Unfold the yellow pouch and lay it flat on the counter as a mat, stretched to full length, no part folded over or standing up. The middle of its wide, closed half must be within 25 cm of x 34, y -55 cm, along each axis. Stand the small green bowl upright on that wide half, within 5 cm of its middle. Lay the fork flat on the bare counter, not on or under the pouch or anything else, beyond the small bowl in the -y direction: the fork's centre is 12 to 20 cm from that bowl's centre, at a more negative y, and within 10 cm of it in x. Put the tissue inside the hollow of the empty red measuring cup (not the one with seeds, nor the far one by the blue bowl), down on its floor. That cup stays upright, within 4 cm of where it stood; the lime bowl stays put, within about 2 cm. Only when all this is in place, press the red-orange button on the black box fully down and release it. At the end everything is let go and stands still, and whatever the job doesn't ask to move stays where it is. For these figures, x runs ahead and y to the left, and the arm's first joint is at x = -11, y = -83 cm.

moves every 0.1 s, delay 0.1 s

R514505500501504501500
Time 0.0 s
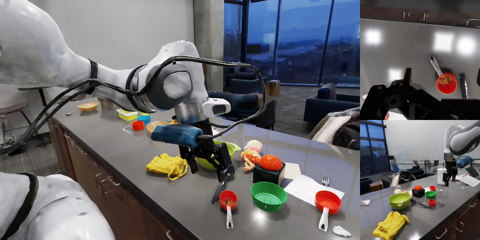C518 R516575364517598496429515569088e417489288

R528509500501508501500
R540513500501512502500
R548515500501514502494
R553514501501515503494
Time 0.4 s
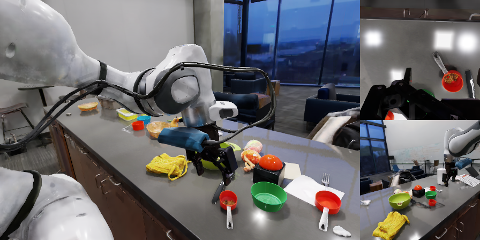C518 R522578363516599497435513575087e421486293

R555514502500515503500
R557514503500515503500
R557514503500515502500
R557514503500515502500
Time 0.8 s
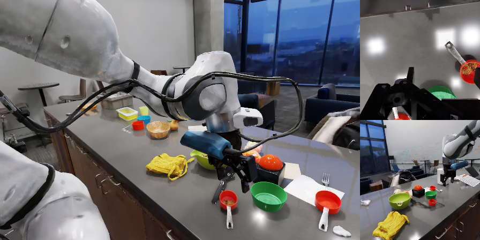C518 R536583363513599496446510583082e433480303

R557514503500515502494
R557514503501515503494
R557515503501515503500
R557515504502516503500
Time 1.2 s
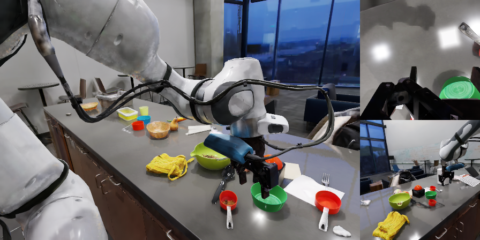C518 R550587363511599495458509590076e446478312

R557516505502516503500
R556515506502516503500
R556515506502516503494
R556515506503516503494
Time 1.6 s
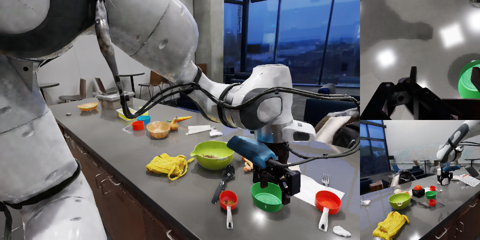C518 R564592362508600495471507595074e460479319

R556516506503515502500
R557516505503515502500
R557516505502516502500
R557515506502516503500
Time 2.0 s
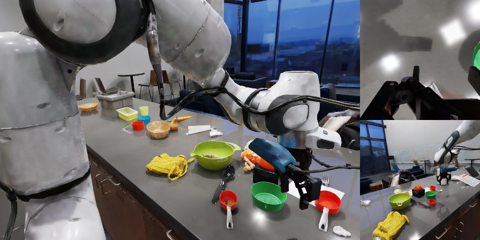C518 R576596363506600496483505598070e471482325

R557515506502516503494
R556516505502516504494
R554515504502515504500
R552514504502515505500
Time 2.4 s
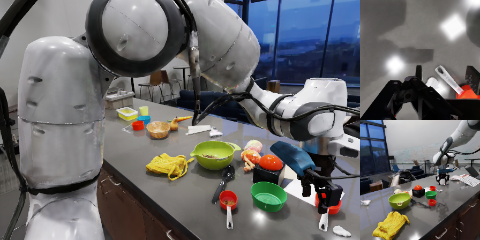C518 R591601363505600498497502600063e484487330

R547512504502514505500
R542510504502512504500
R536508504502511504500
R529506504501509504500
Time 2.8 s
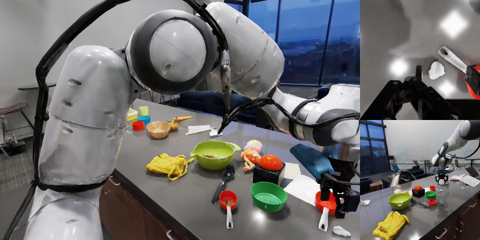C518 R605606363503600499510500599063e495495334

R524504504501508503500
R520502504501506503500
R516501504501506503500
R514500503501505503500
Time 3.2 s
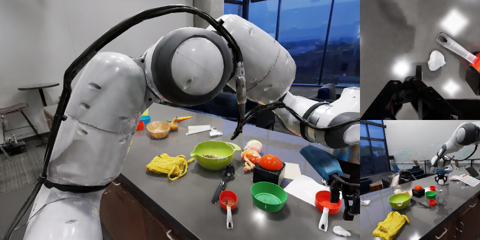C518 R611608364502600499515500599063e500500336

R513500502501505503500
R513500502501505503500
R511500502501505503500
R509500502501504503500
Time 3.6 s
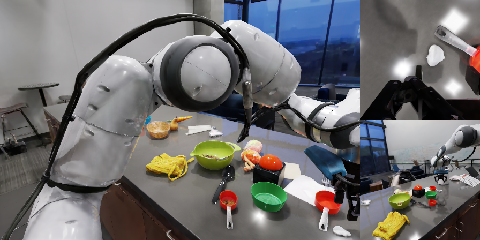C518 R614608364502600500519500598063e502502336

R506499502501503503500
R504498502501502503500
R502497502501502502500
R501497501501502502500
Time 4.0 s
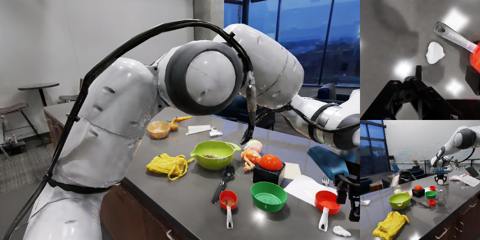C518 R615609364501600500519500598063e504503337

R501497501501502502500
R501497501
R502498501
hold
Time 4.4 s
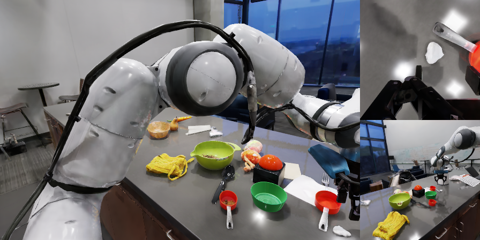C518 R615608364500600500521500598063e504504337

hold
hold
hold
hold
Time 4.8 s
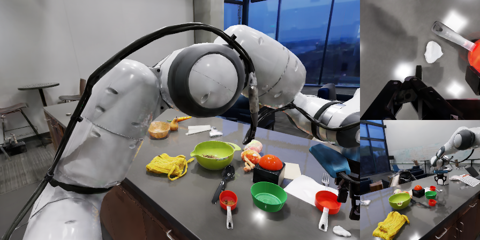C518 R615608364500600500521500598063e505504337

hold
hold
R497514498500501500488
R495529496500503500488
R493540495500504500491
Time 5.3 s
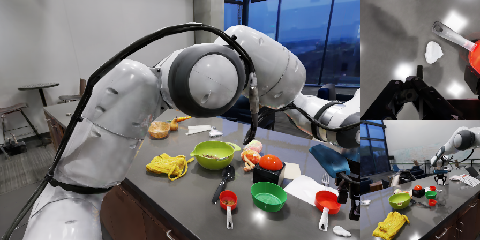C518 R615610364499600500522500598051e505505337

R495545495501503499500
R497543496
R499533498
R500523500
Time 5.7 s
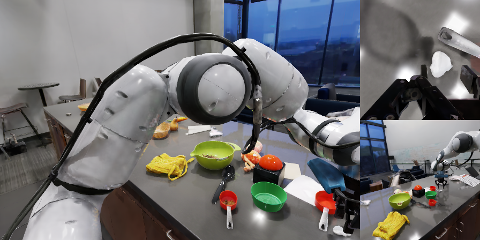C518 R614623362497600500525501597051e508508338

R500514501
R500508502
R499505502
R499503502
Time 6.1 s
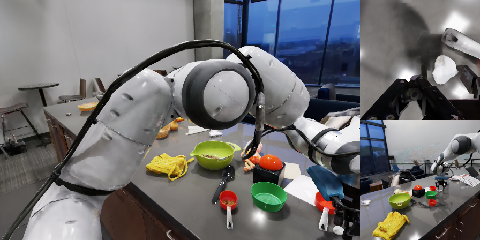C518 R614626362497600500525501597051e509510339

R499503502
R499503502
R499503502
R498502501
R497501501501499499460
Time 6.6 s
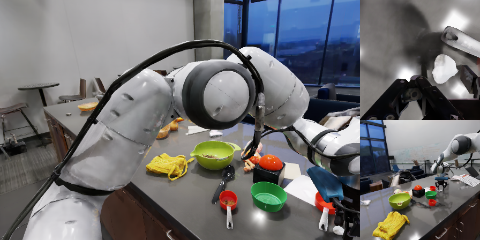C518 R614627362499600500525500597051e509510339

R497499501500499500460
R497499501500499500460
R497500501500499500462
R497501500500499500472
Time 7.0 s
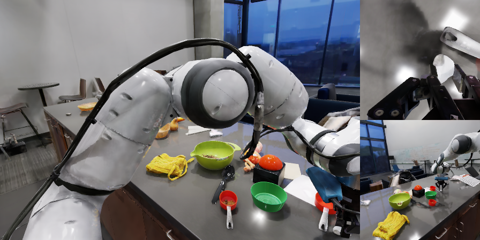C518 R614626363500600501525499597027e509510338

R497501499500499500475
R497501499500499501475
R497501499500499501475
R498501499
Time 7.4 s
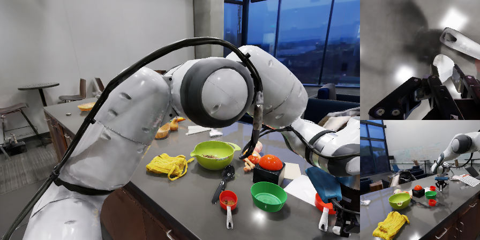C518 R614626363500600501525499597025e508509338

R498501499
R498501499
R498501499
R498480501
R499459502
R501448508499499501490
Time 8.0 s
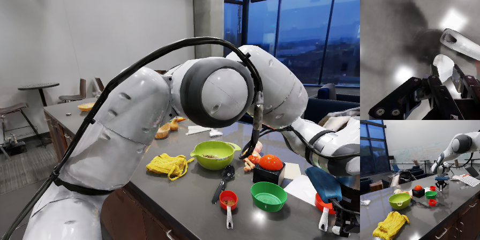C518 R613625363500600501524499597025e508509338

R504441513499498500490
R507451515499490499490
R509466514498482499490
R510479512497476499490
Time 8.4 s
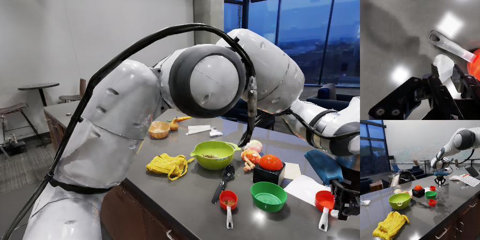C518 R612611368499600504517496599025e505504337

R511487511497473499490
R513490511497472499490
R515490512497472499490
R518492513497472499490
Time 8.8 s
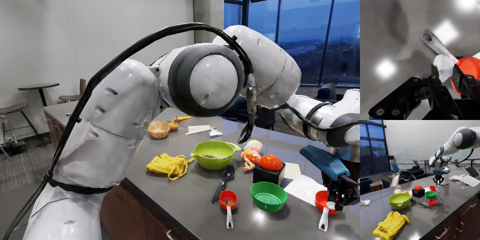C518 R612609372498600503489497599025e504504337

R519494515497471499490
R520495516497471498490
R521496516497471498490
R521496516497472498490
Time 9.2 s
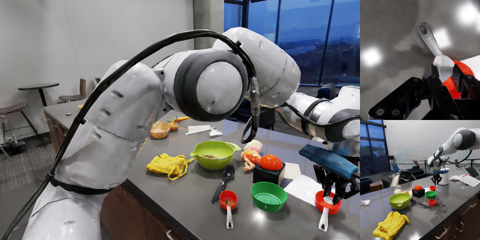C518 R613609378498600503460497592025e506506338

R520496515497473499490
R519496510498480499490
R519495509498483499490
R519495507498485498490
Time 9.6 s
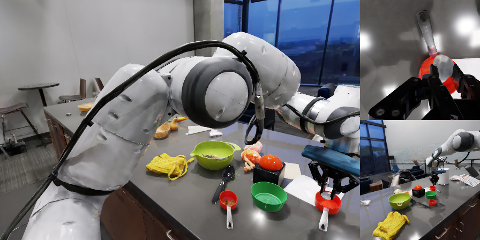C518 R614609383498600503440496580025e508508339

R519495507497485498490
R517495506497486498490
R517496507497487499490
R517496507497487499490
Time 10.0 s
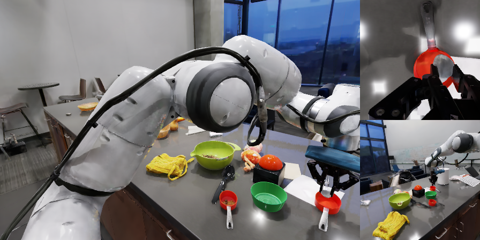C518 R614609385498600502430497572025e509510339

R517496505498488499490
R517496503498492498490
R516496500498496498490
R515495498497498498490
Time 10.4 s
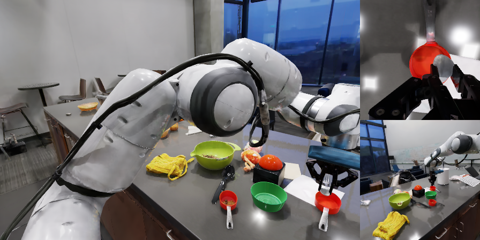C518 R615609387497600502423496564025e510512340

R515495498497499498490
R514495498497499498490
R514495500
R512494501
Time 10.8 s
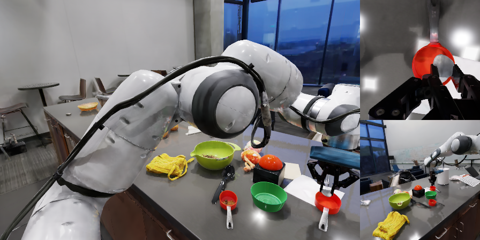C518 R616610386497600500422498563025e511513340

R510493502
R506493502
R503495501
R500497501
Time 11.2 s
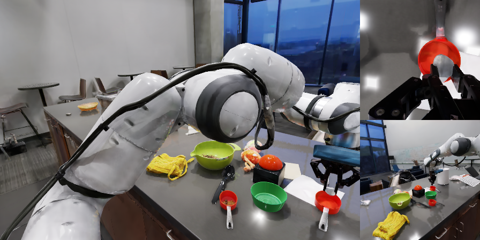C518 R619608387499600500422499562025e512514340

hold
hold
R498501500
R498501500
R498501500
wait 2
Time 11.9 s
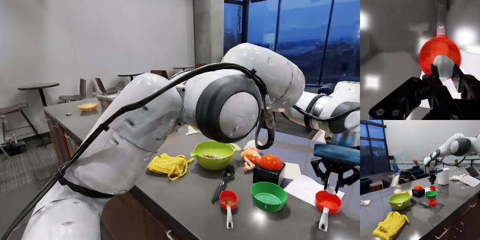C518 R619608387499600500422499563025e512515340

hold
hold
hold
hold
hold
